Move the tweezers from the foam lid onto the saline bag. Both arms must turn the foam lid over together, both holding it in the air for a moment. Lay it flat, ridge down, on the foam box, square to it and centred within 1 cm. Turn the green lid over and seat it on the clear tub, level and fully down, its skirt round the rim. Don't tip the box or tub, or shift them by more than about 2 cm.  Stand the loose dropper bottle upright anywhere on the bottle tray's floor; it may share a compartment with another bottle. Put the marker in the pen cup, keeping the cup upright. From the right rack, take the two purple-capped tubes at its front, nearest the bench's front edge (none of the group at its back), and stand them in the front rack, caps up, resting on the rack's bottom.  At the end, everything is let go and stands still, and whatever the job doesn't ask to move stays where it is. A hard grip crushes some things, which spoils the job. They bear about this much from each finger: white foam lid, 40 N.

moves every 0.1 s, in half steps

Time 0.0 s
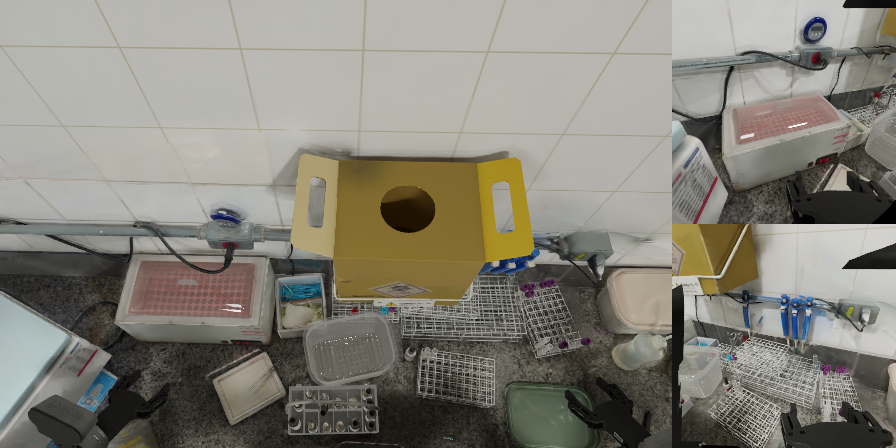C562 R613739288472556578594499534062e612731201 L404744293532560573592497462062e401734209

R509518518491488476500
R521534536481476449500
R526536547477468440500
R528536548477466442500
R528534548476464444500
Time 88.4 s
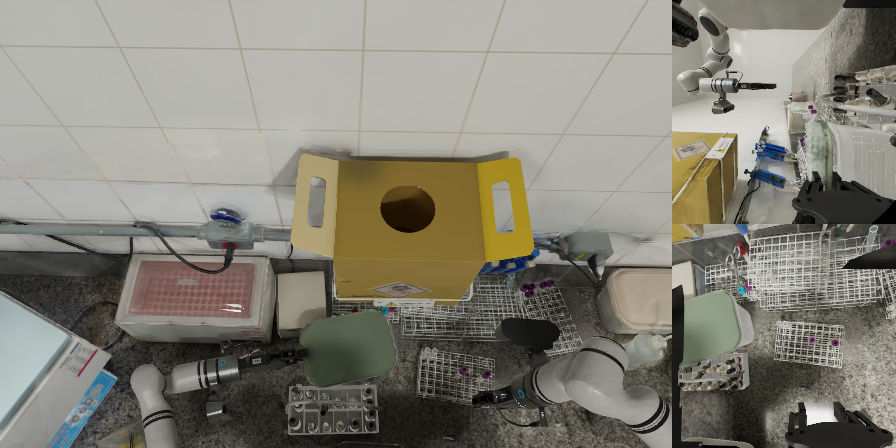C562 R568745281483598501598517496040e620679249 L478765310598505519495600498018e417753247

L479502498
L480500495
L480500495
L482506497
L487510499
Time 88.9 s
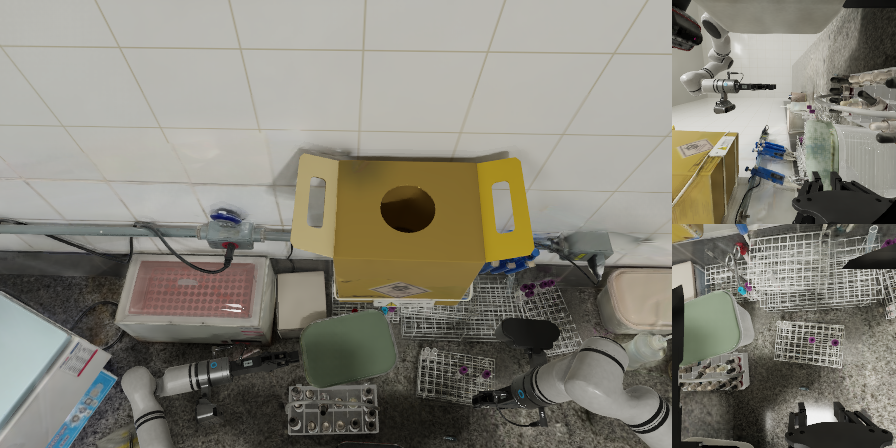C562 R568745281483598501598517496040e620679249 L474765309598505519495600498018e415752247

L498510501
L507508502
L513506502
L513504502
L513504501
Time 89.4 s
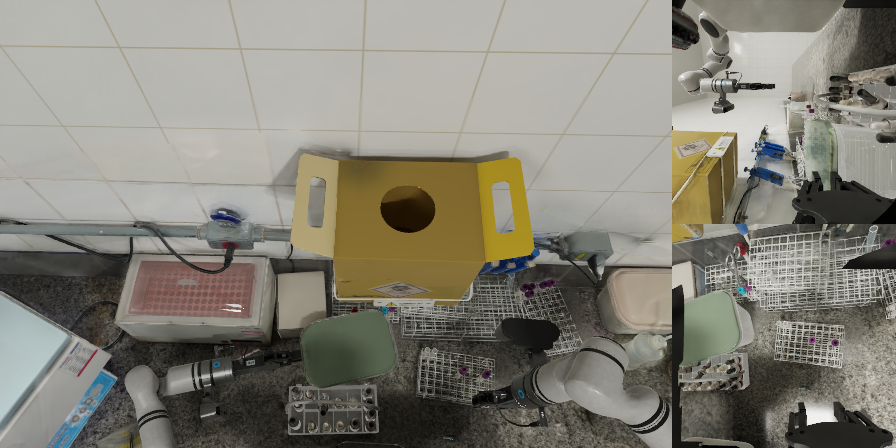C562 R568745281483598501598517496040e620679249 L476766310598505519495600499018e416752247

L511504501
L506504500
L502504499
L500504500
L500506500
L500506500
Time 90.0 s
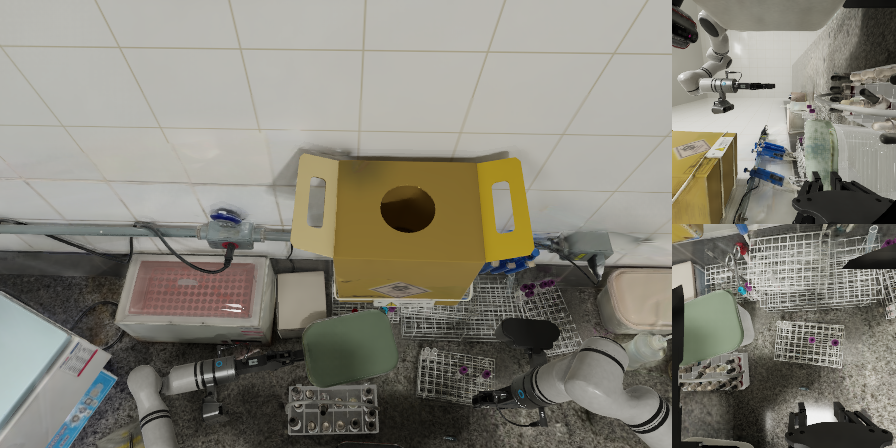C562 R568745281483598501598517496040e620679249 L477766310598505519495600499018e417753247

L500504500
hold
hold
L474492491500500500506
L448480484500500500506
L439468482501500502521
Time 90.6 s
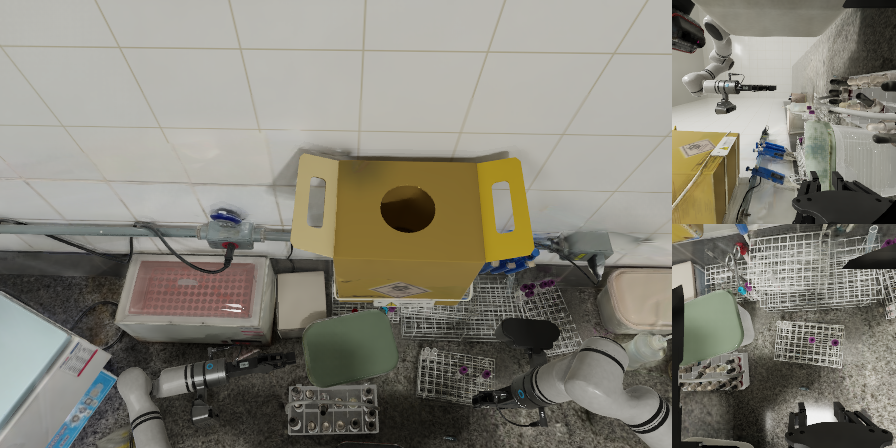C562 R568745281483598501598517496040e620679249 L471764308598506519495600498026e414751247

L445464482502500501518
L460470484502500499513
L472480489
L486490496
L494494500
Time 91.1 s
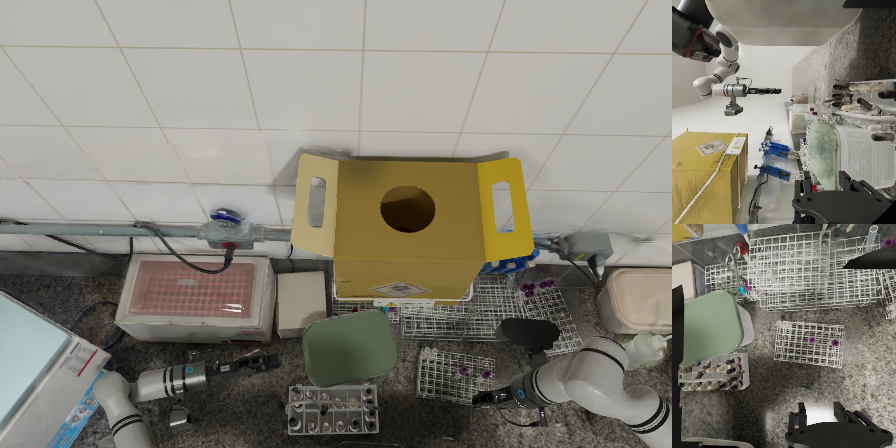C562 R568745281483598501598517496040e620679249 L464759305598506519494600499041e409748246

L498498499
L498498499
hold
hold
hold
